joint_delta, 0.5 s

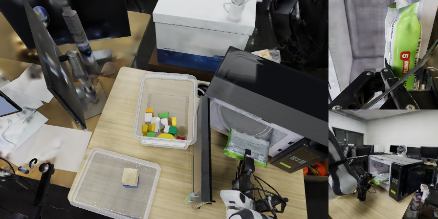R joints -79 36 41 -141 139 119 81, 554 -217 102, 99 -4 -13, -13 1 -99, 39. Camera 244 18 889, 46 13 -88, 27 -96 0

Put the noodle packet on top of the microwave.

R387293575350430438623499
